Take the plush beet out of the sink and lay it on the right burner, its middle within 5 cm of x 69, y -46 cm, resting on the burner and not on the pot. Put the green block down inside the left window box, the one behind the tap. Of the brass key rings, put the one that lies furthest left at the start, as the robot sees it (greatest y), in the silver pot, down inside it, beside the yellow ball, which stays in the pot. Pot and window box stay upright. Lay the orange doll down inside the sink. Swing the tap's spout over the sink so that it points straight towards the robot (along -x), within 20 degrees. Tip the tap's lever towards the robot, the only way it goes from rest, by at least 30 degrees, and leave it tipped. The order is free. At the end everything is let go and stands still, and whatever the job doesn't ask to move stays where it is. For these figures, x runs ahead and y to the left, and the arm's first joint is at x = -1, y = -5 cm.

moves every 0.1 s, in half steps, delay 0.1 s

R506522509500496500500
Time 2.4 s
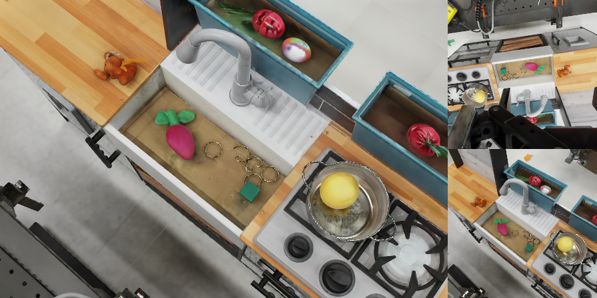C573 R435572274508599511432498573089e357514170

R512544516500494500500
R527588533500488500500
R538624544500482500500
R544654555500476500500
R548670560499474502500
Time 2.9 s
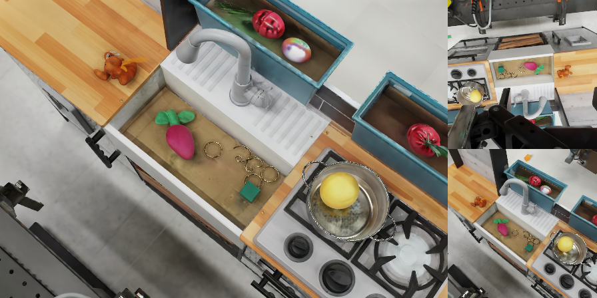C573 R438583278509599512428498570089e361511174

R550674562499472502500
R553674563499472502500
R553674565500472500500
R556674567500472500500
R556676567500472500500
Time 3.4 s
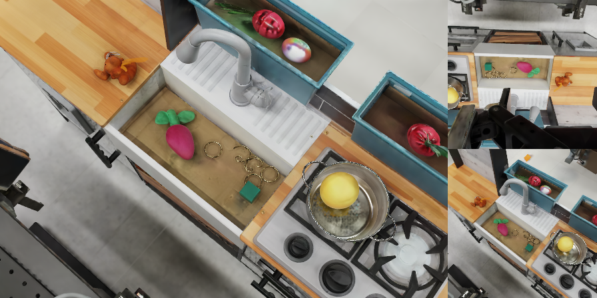C573 R447615288507599513418498558089e377503192

R556678569498474500500
R557678572499474502500
R560676578500474502500
R565678581500474502500
R568682582500474500500
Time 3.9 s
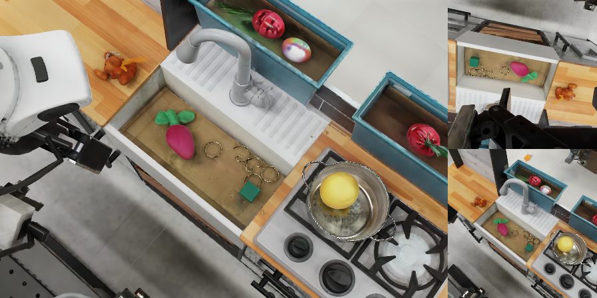C573 R455646297505599514410498544089e399505220

R568684584502474500489
R566686585502474500489
R568686584504474499492
R570686582504476499500
R570684584506476499500
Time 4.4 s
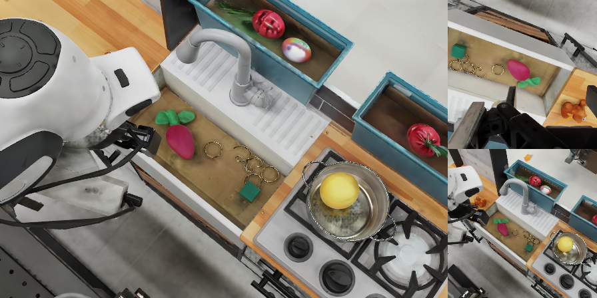C573 R464678308503599513404499529078e420524246

R571684586506474499500
R571678586506474499500
R572674583506474499500
R564654577508480498500
R556636569508484498500
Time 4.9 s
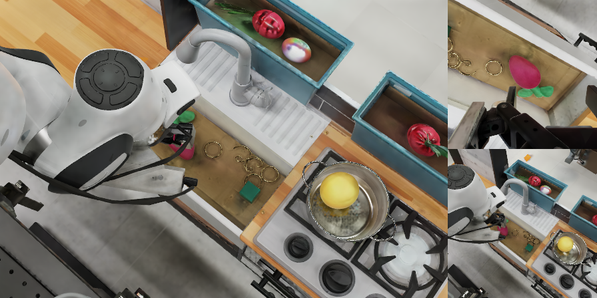C573 R473709319501599514401498515078e435552259

R540602554506490499500
R529574542504492499500
R520546532504494499500
R515528527
R510512516
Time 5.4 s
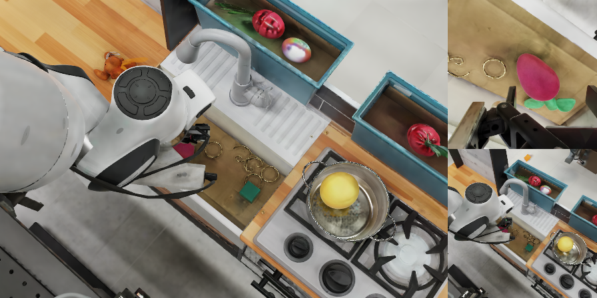C573 R477726325501599516401499511078e440570263

R504500509
R503496505
R503496505
R503496505
R505496505
R505496505
R505496505
R505496505
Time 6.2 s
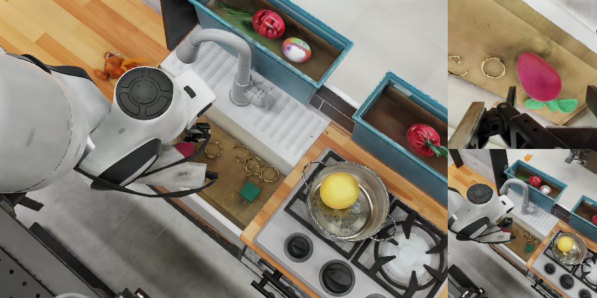C573 R477727326501599517401499510078e440572263

R505496503
R502498501
hold
hold
hold
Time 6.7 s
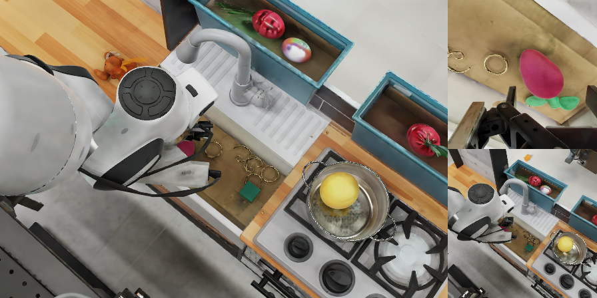C573 R478727327501598517400499509078e441572262

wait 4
R500508502
R504514507
R507528513
R508542517
R509554518500498498500
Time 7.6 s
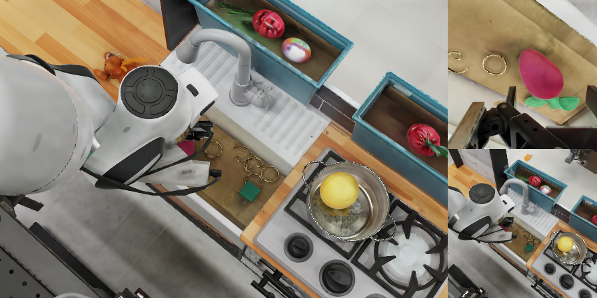C573 R478728327500599517400498509078e441574262

R507564519
R505564519
R505564519
R504552517
R506542517
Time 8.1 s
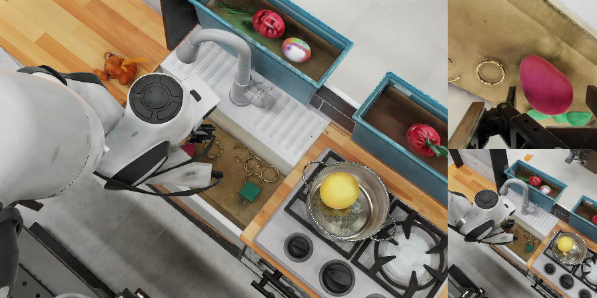C573 R478737329499599517400498508078e441583263

R505526513500500498460
R506514509500500498460
R503506505500500498460
R500502502500500498460
R498502500500500498460
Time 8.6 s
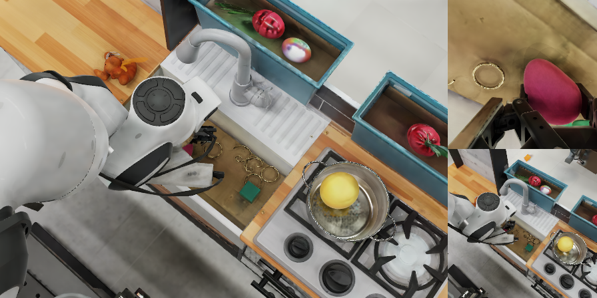C573 R479741330499598517400498508051e441587263

R498502500500500498460
R498502500500500498460
R498502500500500498460
R497484497
R496466493
R501428477499504496490
R505392464501508496490
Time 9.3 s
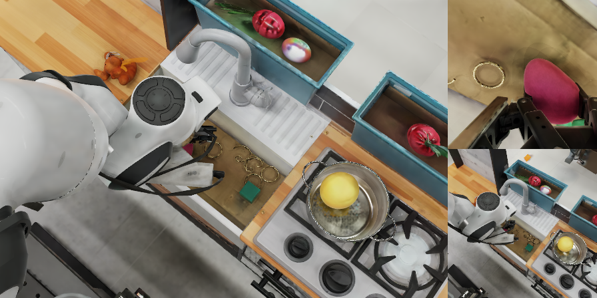C573 R479740330500598517400498508047e441585263

R530364431502524493490
R552348401505536495490
R572346375507550494490
R581348363509558496490
R586354365510564498490
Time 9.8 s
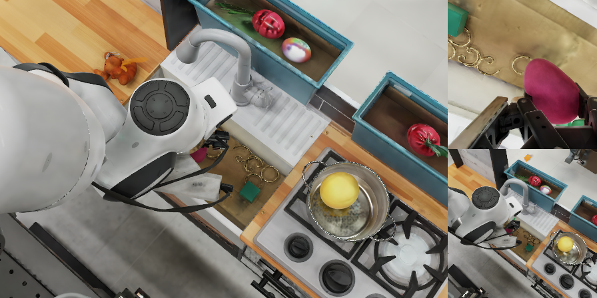C573 R489721321507598521403502523047e444568258

R589358375512566497490
R593364391512568499490
R599370401513568501490
R607380408513570503490
R615390408514570505490
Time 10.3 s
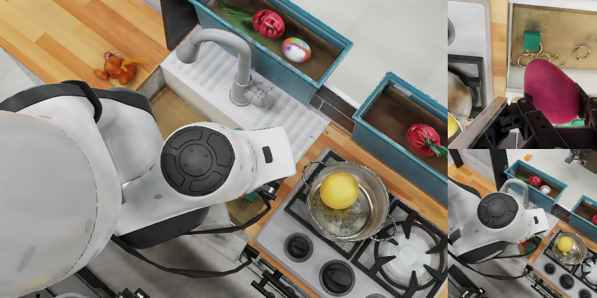C573 R512698301518596523419501559047e448550245

R623406406513572509490
R632416408511574512490
R643434411509576512490
R653446417509578512490
R658476422505578511490
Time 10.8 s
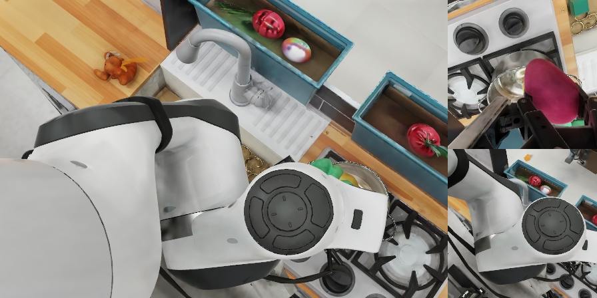C573 R537683283523595519452494587047e449544237

R661504427502578510490
R655552437497574505490
R650590447494570501490
R631620464492560500490
R619634481491550498490
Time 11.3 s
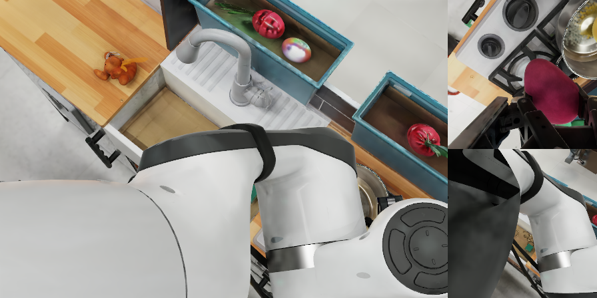C573 R562684266523597507496494600047e453556239

R592628506495536495490
R572616524497524495490
R551588531499512494490
R539564532501508496490
R530538523501504496490
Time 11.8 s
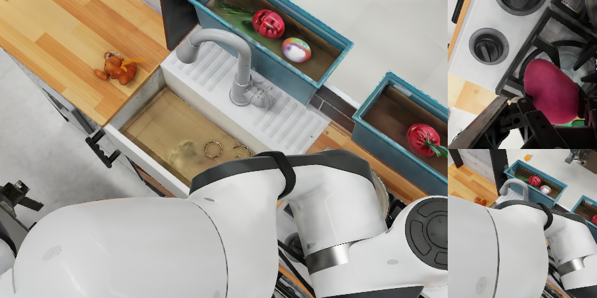C573 R574705265524597499514498599047e458585241

R526522514
R519508503
R512500497
R507498496
R507498496
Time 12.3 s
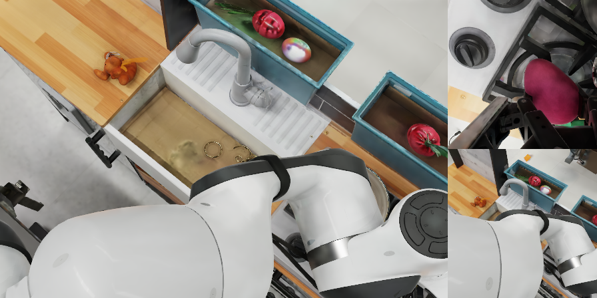C573 R576709267525597499514498599047e458593240

R507498496
R507498496
R507498496
R505498497
R503500497
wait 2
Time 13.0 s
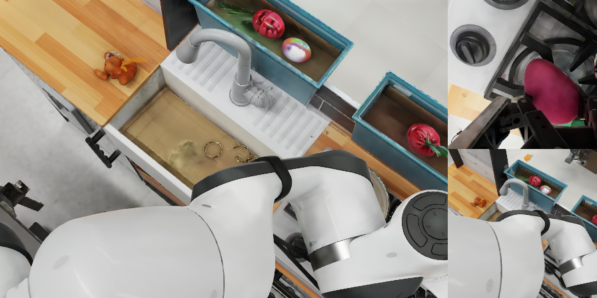C573 R576709267526597499516497599047e458593239

hold
hold
hold
hold
hold
R500500500500500500520
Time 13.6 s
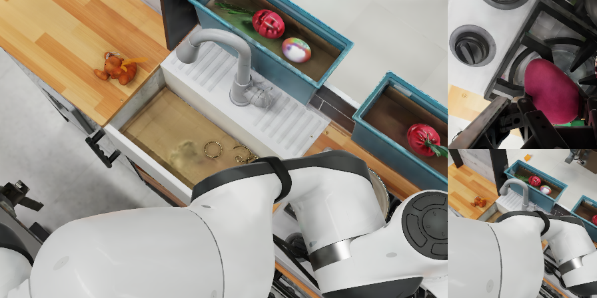C573 R577709267526597499516497599047e458594239

R500498500500500500520
R500500500500500500520
R498500500500500500512
R497482495
R495464489
